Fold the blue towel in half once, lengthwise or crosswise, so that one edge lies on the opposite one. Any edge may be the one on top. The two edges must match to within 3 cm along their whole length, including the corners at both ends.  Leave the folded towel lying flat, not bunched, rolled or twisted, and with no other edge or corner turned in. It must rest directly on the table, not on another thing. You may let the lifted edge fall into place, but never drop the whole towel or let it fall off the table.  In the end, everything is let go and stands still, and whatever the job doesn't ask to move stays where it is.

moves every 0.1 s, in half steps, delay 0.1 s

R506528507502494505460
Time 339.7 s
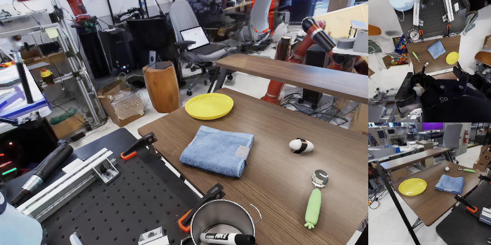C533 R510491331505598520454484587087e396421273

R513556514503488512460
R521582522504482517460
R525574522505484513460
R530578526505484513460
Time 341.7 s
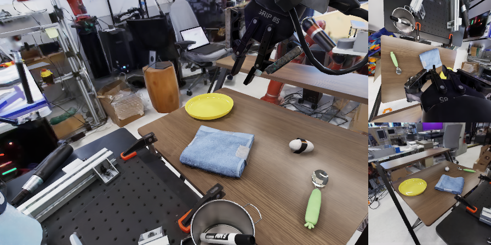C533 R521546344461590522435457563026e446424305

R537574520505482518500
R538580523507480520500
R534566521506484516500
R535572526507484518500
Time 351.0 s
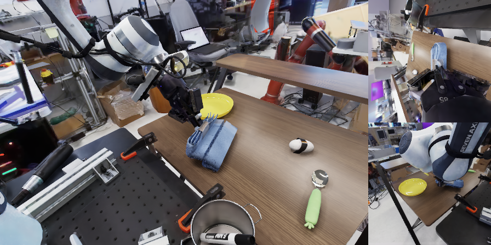C533 R499588372549566443440573533009e412452359

R513514514485498469491
R512510512489498476491
R510510511490500478491
R504510511489500480491
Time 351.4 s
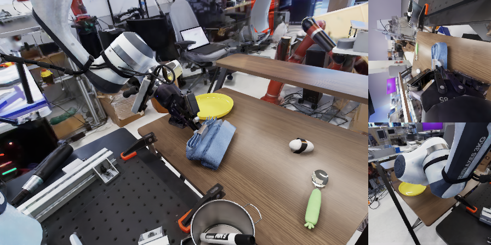C533 R499591373556557439448581528009e406461363

R502512512489500480491
R497514512491498481491
R496514509493498486491
R497510507494500489491
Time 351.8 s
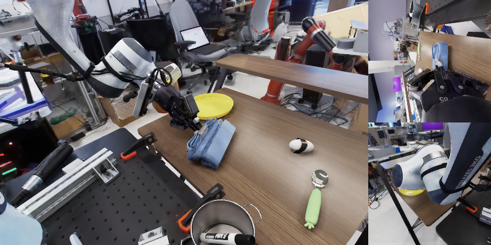C533 R499592374559551438454585525009e404465365

R498506506495500491491
R498504506496502494491
R498504506
R496504505
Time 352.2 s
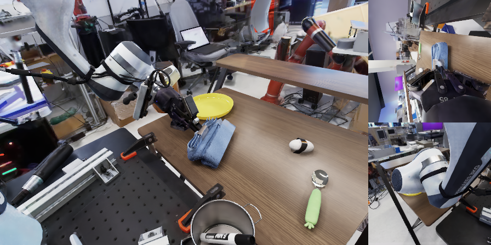C533 R499592374560549437455586524009e403467366

R497506503
R499508502
R502508501
R503504499
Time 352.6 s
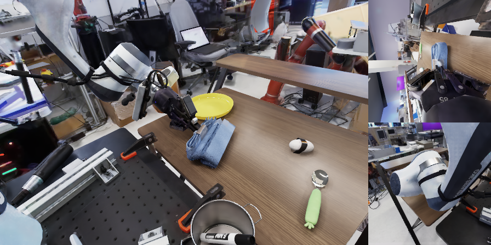C533 R499593375561547437457587523009e403468366

hold
hold
hold
hold
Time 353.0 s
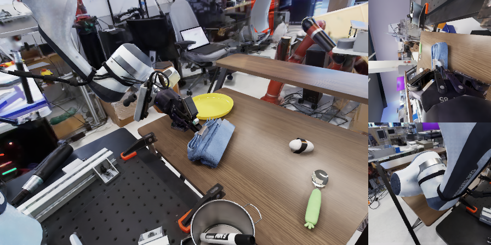C533 R499593375561547436457587524009e404468366

R496498500
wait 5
R504482495509498515491
R510466491516500529491
R520450485523500543491
R529438478528500551491
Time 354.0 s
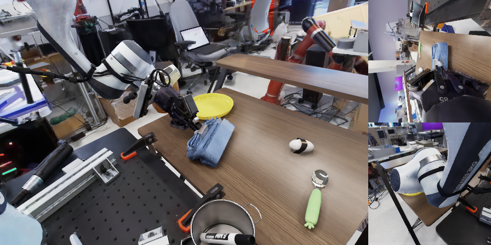C533 R500591375558553438451583526009e408462363

R534436471531500555491
R531440468532498557491
R528450464533498555491
R524460465533498555491
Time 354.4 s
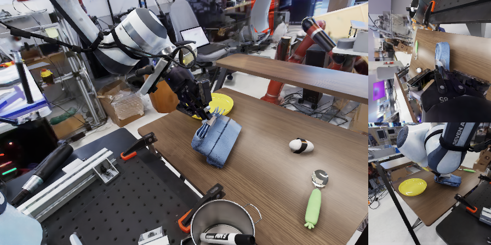C533 R509581371542573446433565536009e421446353

R521472466535498556491
R522480468535498556491
R526488470533498554491
R532496472534498552492
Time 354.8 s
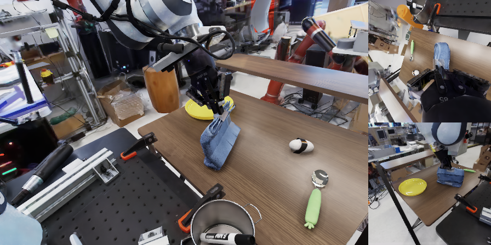C533 R515576365519588457419539544009e434436341

R535504474533498549492
R541508476531498548492
R540514478530498548492
R536516483526498546492
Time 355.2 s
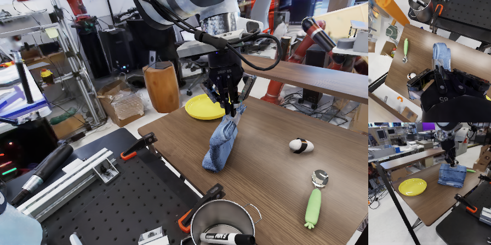C533 R521575359497596471413512548009e445434332

R527518492522498536492
R525526498519498532492
R521532502518498529492
R520534504516498529492
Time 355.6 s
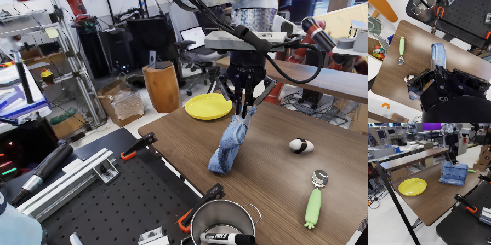C533 R524574356480596481413492548009e452436328

R521534502513498525492
R521534502513498525492
R520534504515500526492
R522534505518500529492
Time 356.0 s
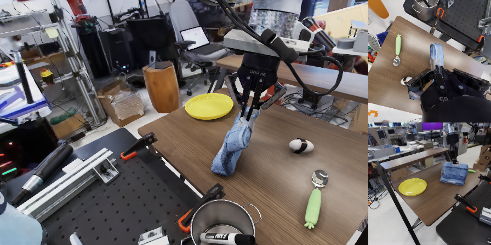C533 R526575355469594486414478547009e458439327

R519534506516500524492
R517534507510500517492
R512532512507500509492
R506530516504500506492
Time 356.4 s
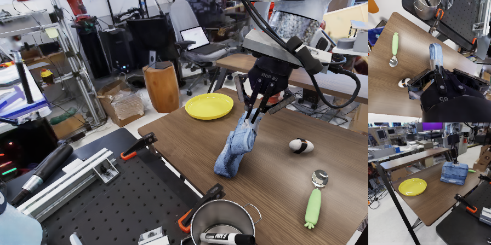C533 R528576354460591490417469546009e463443327

R502528516505500504492
R501526513505500504492
R503524508
R504518502
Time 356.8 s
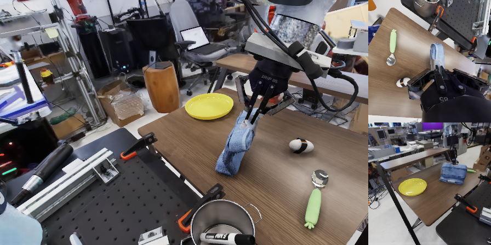C533 R528578356459591492417466545009e464445328

R504510500
R503502497
R503496497
R501492498
